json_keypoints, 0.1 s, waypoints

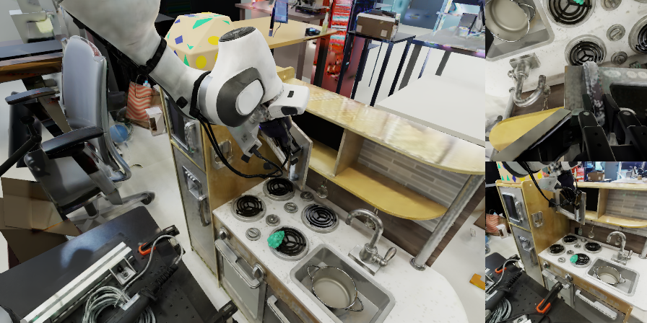R 662 35 344, 41 -12 -91, 26 97 -1, 18. Camera 228 -339 761, 47 64 -61, 80 -59 0
{"arm": {"points": [613.1, 49.3, 453.1, 657.0, 16.7, 344.6, 666.8, 53.9, 344.2]}}

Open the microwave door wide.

{"arm": {"points": [541.4, 97.5, 455.5, 580.0, 71.4, 344.5, 587.2, 90.1, 344.4]}}
